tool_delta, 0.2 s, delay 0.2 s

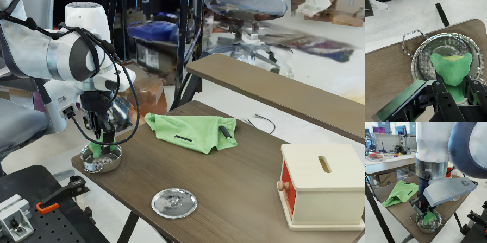R -190 603 905, 2 100 1, -47 0 88, 27. Camera 649, 0 51 86, 100 0 0

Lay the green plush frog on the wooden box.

R440428426501503499473
